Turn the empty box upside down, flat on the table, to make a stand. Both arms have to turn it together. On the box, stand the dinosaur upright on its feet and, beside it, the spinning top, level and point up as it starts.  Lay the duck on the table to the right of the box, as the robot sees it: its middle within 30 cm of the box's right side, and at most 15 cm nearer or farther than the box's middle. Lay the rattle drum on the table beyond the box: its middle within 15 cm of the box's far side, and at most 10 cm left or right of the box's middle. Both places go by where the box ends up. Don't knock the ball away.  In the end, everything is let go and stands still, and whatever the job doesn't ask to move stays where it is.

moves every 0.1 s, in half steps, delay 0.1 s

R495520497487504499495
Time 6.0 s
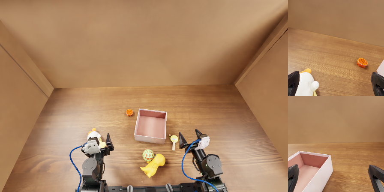C552 R559669325476500597596512524095 L441674319485512598598485516095

R490542494473508498495
R489546491467514496491
R501532491466524498491
R511522490465530500491
R515518491466534502491
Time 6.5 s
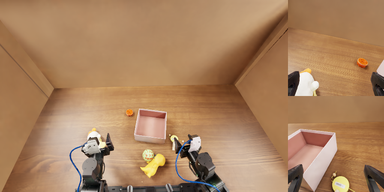C552 R552683321474526593597511524082 L441674319485512598598485516095

R514514490467536503491
R510512487467538503491
R505510484469540504491
R502508485472542504491
R495506485475542506491
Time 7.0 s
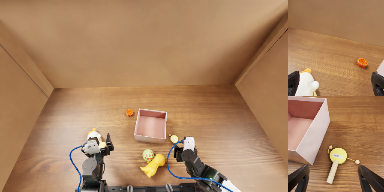C552 R551693315490556582599506508065 L441674319485512598598485516095

R489506484477544507491
R482506484479542508491
R477504488484538511491
R476500493490534513493
R482492498497526512500
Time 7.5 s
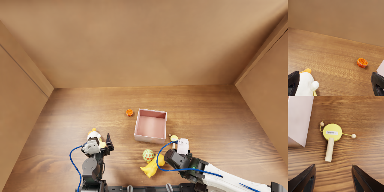C552 R549700309510575566599497489048 L441674319485512598598485516095

R484496507502518513500
R487498513503512511500
R490504513501508506500
R493506512500506504500
R496508514501508503500
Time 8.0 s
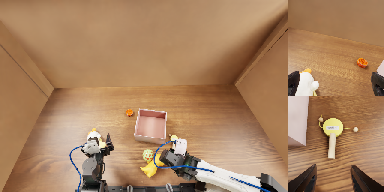C552 R547702309512577562598499482047 L441674319485512598598485516095

R497510512501506503500
R500512512
R503508507
R508508502
R508504502
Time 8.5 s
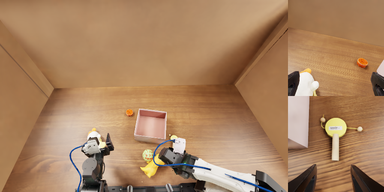C552 R546704310511578562598502480047 L441674319485512598598485516095

R507504504
R507502504
R507502504
R505502503
R503500502
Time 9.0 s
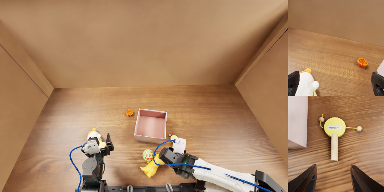C552 R546704310512578562598501480047 L441674319485512598598485516095

R503498502
R502498504
R503498502
hold
hold
hold
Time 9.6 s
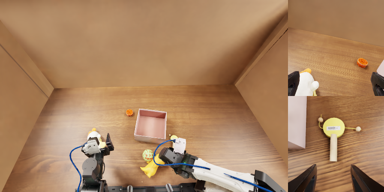C552 R546704310513578562598501479047 L441674319485512598598485516095

hold
R502520520
R502538534
R509542527496498495500
R508542517491494492500
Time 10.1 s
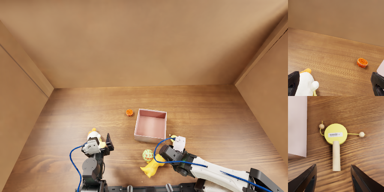C552 R547707315513575564597504476047 L441674319485512598598485516095

R502536515492494498500
R501534514492494498500
R501532510492494498500
R499526506493494500500
R500522504493494500500
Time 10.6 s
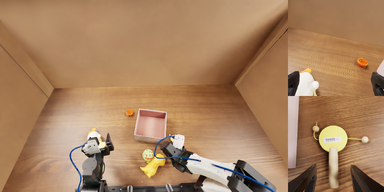C552 R548714320514576564597501477047 L441674319485512598598485516095

R497520505494496501500
R497520505494496501500
R497522505494496501500
R497520505494496501500
R496516500494496501500
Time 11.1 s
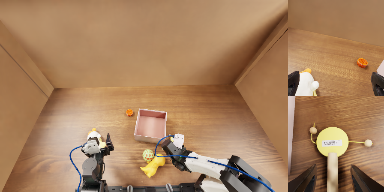C552 R549716322514576564597501477047 L441674319485512598598485516095

R495510497494496501500
R493506496496496502495
R493506496496498502495
R493506496495498504491
R492506498495498504491
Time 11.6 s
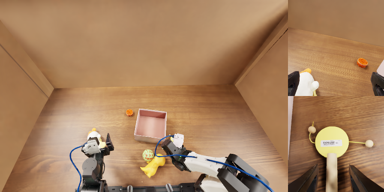C552 R549717322514576563598500478039 L441674319485512598598485516095

R494504499496498502491
R496502500499498502491
R497500501499500502491
R499500502499500502491
R499498502500500500491
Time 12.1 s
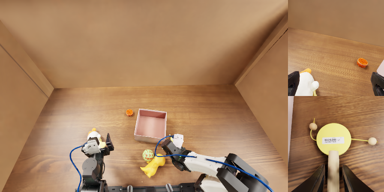C552 R548718322513578562598501479023 L441674319485512598598485516095

R499498502500500500491
R499498502502500501491
R499498502500500500493
R499498502500500500495
R499498502500500500495
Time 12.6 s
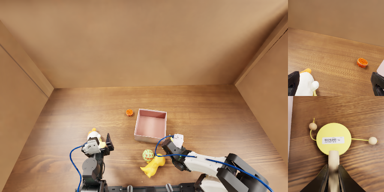C552 R548718322513578561598501479014 L441674319485512598598485516095

R499498502502500501506
hold
hold
hold
R499480502
R499462502
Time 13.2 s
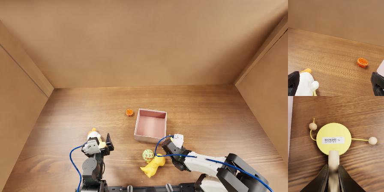C552 R549718321513578561598501479014 L441674319485512598598485516095

R508428517502496501500
R512404538504490505500
R521418558506482506500
R528448565501472503500
R534474563495464497500
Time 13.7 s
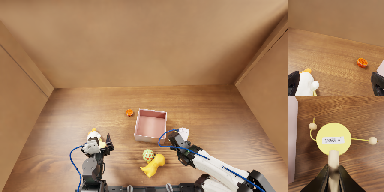C552 R556705328512578562598502479014 L441674319485512598598485516095

R516480547495464497500
R503484556494460499500
R503488568494460499500
R509486581496460500500
R499488563497464501500
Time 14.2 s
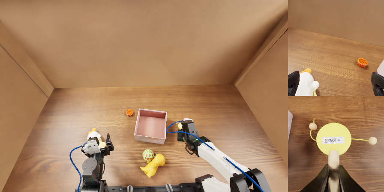C552 R563703339505580559600500493014 L441674319485512598598485516095

R488486565497462501500
R483486574497460501500
R483484588497460501500
R484488563499468502500
R477490561499464502500
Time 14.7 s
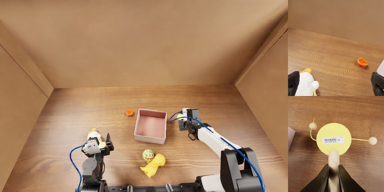C552 R564701356494582557599498513014 L441674319485512598598485516095

R472490568499460502500
R470490575499460502500
R465490575501454503500
R460490576502450504500
R463492560502458504500
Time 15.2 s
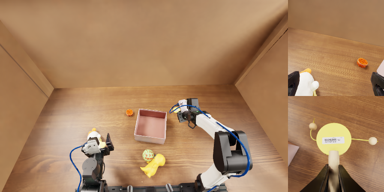C552 R561700369483583553594498533014 L441674319485512598598485516095

R457492558503454507500
R452492562503450507500
R446494572505444508500
R439496568504440509500
R432498561505438510500
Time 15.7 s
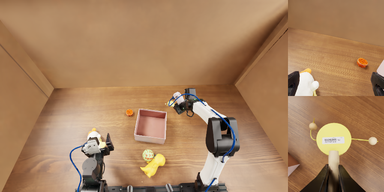C552 R554700383468583546581499558014 L441674319485512598598485516095

R425500557507438511500
R414504548509438512500
R405508540508438514500
R393516525506438513500
R386522517505438515500
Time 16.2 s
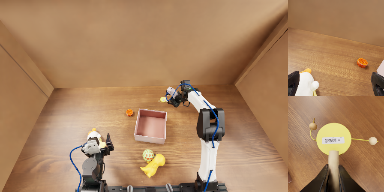C552 R542702396450581531554501584014 L441674319485512598598485516095

R409518507504452512500
R421528503504458512500
R429532496503464511500
R432536496501466510500
R441534489499474509500
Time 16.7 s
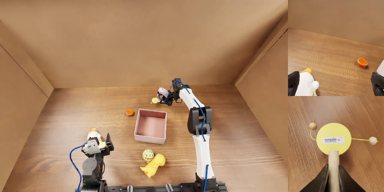C552 R530707399442579519533501594014 L441674319485512598598485516095

R453532492499482509500
R466528493499488509500
R473526495499492509500
R474526493498494508500
R474526489496494507500
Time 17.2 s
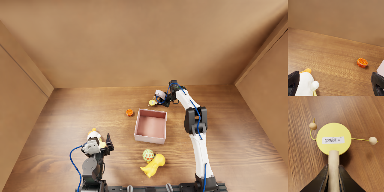C552 R526712399440578517526499597014 L441674319485512598598485516095

R476532483493494507500
R477540481491494506500
R476544478490494505500
R478544479491494506500
R478538479491496506500
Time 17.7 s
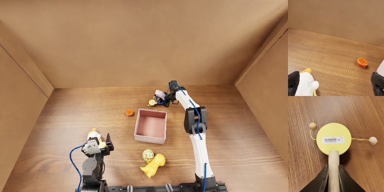C552 R526714400440578518525498597014 L441674319485512598598485516095

R478532479490496505500
R478524479490496505500
R477520481491494506500
R477520481491494506500
R477520481491494506500
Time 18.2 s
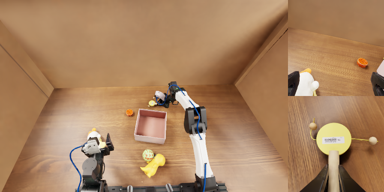C552 R526716400439578517525498597014 L441674319485512598598485516095

R480518483492496505500
R487508487495498504500
R495502492
hold
hold
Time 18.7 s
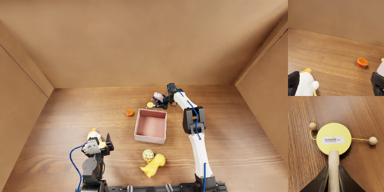C552 R523718397437576513523502597014 L441674319485512598598485516095

hold
R504500500
R506500501
R506502501
R506500501
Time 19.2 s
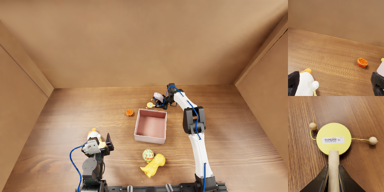C552 R522718397436576513522502597014 L441674319485512598598485516095

R506500501
R504500500
R504500500
R504502500499502497534 L518506513496514500495
R504500500499502497534 L535510527489528498495
R503500502499500497518 L549516535482540498491
R504500505 L558514536481548500491
R503500507 L562498536486552501491
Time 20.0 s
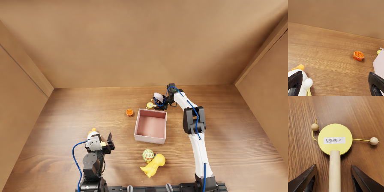C552 R522718397436576512523503597047 L444679323496522598598485508085

R500498507 L562486536490554501491
R501468506 L558484531492552502491
R502440504 L551482527494550501491
R500420507504498505500 L544476525499544502491
R516412505503500514500 L539476524501540503491
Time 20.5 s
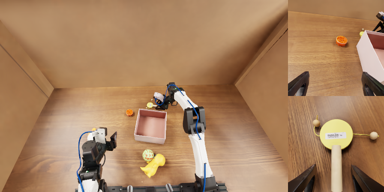C552 R524716396440579510524505597047 L453684329523536590597482483068

R534410498501502522500 L538476526501540503491
R552406492498504527500 L534478528501538503491
R561402486500506531495 L532478529502538504491
R557404476504504535495 L529482525503538502491
R553412460501502536491 L529482525503540502491
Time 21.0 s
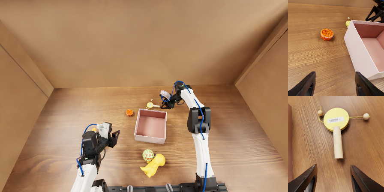C552 R535710392436577507530517594044 L459686333542544579591478464051

R528428470504498531491 L522480518504530500491
R521444462502498532491 L522480518506530501491
R523452448501500533491 L522482521506532499491
R530452436499502537491 L524488526503536499491
R523444463504502531491 L518486520506528499491
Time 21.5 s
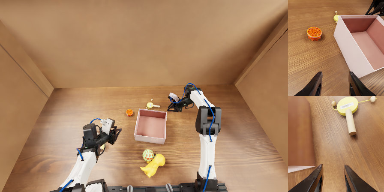C552 R545708382428569502532531590028 L463688336556547568582475449034

R519444462507502530491 L518484520508528498491
R512448446503502533491 L520486522507530497491
R513454430500504535491 L521490527505534496491
R510452457505504529492 L517484522509528496491
R498450457508504529494 L518484520510530495492
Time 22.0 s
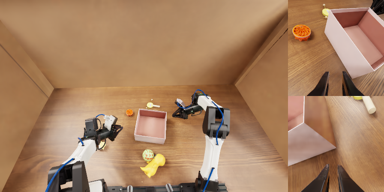C552 R552708369420560499531543584010 L466691340567549556573471438016

R485450444507504530495 L521488523507532493494
R482450430503506533495 L524492526507536493495
R489452460509506527500 L520486522510528495495
R478460467510508525500 L519486523513530494500
R464466459508508526500 L523490524511532490500
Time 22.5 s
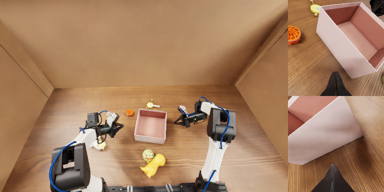C552 R551707355414551497528553580000 L468693343576549542561466429000

R453468443501510529500 L526496530509536489500
R464464466502508523506 L522490521511528490500
R461484488505508519500 L524490526514534490500
R456510503508506517500 L529496530508540486500
R459508498504504517500 L527500533515534488500
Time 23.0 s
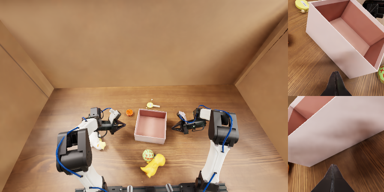C552 R545711347411545501528553580000 L471696347586547522544457421000

R469492497497504517500 L527506536518538485500
R482482503498504515500 L529508537511542483500
R486480503501504514500 L534522544513546482500
R486482503502504515500 L535532543519544484500
R487482502502502515500 L528522534523536486500
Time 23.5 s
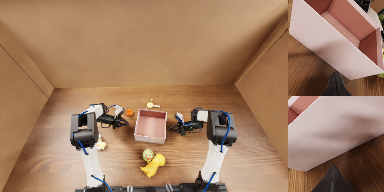C552 R543713346411545500528556578000 L476702351591541498522447418000

R487480502503502514500 L524520526526522488500
R488484504504502512500 L519518519524510491500
R492488502502502508500 L518516513516504493500
R494490501 L518516509509502494500
R497494501 L517518506502500492500
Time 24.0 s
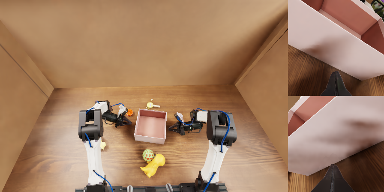C552 R542711346408540501526557578000 L479706354591539490509454412000

R499496502 L517518503500500493500
L518518502498500492500
L518518502498500492500
L516516501498498492500
L513510501499498494500
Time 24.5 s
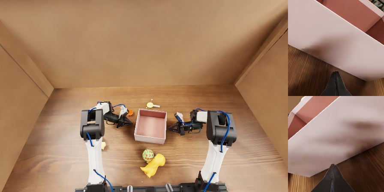C552 R541711346408539502525558578000 L480710354591539489508456411000

L512504500497498493500
L510500499495498492500
L510500499497498493500
L512502500497498493500
L510502499496498495500
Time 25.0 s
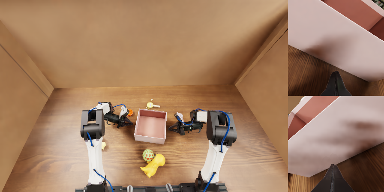C552 R541711346408539502526558578000 L481711355592538489508456410000

L506502499496498495500
hold
hold
hold
hold
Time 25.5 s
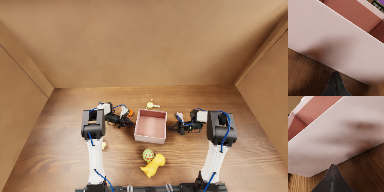C552 R541710346408539502526557578000 L482711354593536490507455411000

hold
R493500500 L508500498
R485500502503498499500 L517498496
R478500498 L525494494499500497500
R479502496 L528486496
R484502495 L522480499
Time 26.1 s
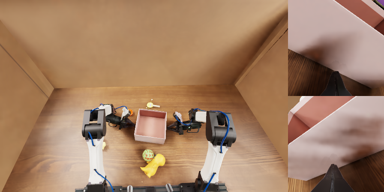C552 R539710347408540502525554581000 L484713353593535489507454412000

R487500499494502501500 L518476502
R487500499494502501500 L517474503
R487498499 L518476502
R486500496494502501500 L519476500
R485500498 L519476500
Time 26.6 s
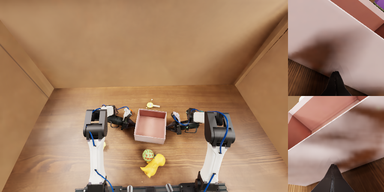C552 R536711347408540502525554580000 L487713353594533490507453412000

R486500496494502501500 L517476499
R487500494493500503500 L515476498503504502500
R488500493493498503500 L515476498504506500500
R486500492495496504500 L515476498506506501500
R488500493497496505500 L515476498506506501500
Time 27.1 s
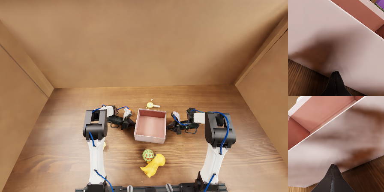C552 R536711348409541504528554579000 L487713353594534491509452412000

R487500494 L514476499506506501500
R487500494 L514476499506506501500
R489500495 L515476502507504500500
R489500495 L515476502507504500500
R489498495 L514478504508504498500
R489498495 L516478505508502495500
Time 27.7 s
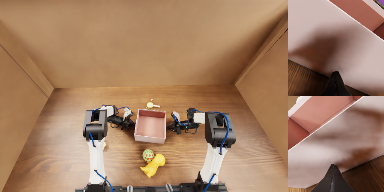C552 R536711348409541504528554579000 L487713353593536490509453412000

R489500495 L516478505506502494500
R489500495 L516478505504502493500
R489500495 L516478505506500494500
R489498495 L516478505504500493500
R489500495 L514478504504500493500
R489498495 L515478502504500490500
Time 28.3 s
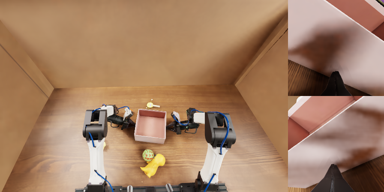C552 R536711348409541504528554579000 L487713353592538489509453412000

R489498495 L514480504505500491500
R489500495 L514480504505500491500
R489476495 L512456503504500490500
R491454495 L511434502504500490500
R491424499 L510406506505500491500
R491396511511498505500 L510388514510500492500
R491382518513500506500 L509382515510500492500
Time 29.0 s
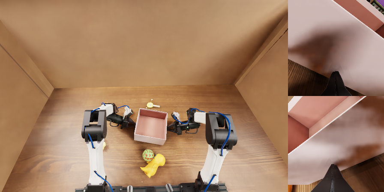C552 R536706345409542500528560575000 L487706351592538488509450414000

R492382516509500508500 L510386514507498493500
R493394515490506508500 L510400511491492495500
R492404514476512509500 L511408509476488497500
R494414513466518510500 L510418506463484499500
R494418513461520509500 L512426507458482500500
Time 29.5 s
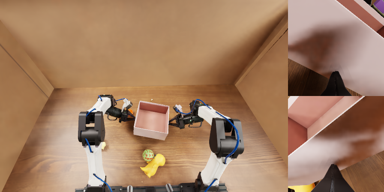C552 R536688346410543500532567567000 L488686352592538488513442419000

R495426511459522510500 L512436507455480500500
R496432514459522510500 L513442506455478500500
R497440512458522511500 L512450503452478501500
R499444513458524511500 L513452501451480500500
R501450514456524510500 L515458502450480502500
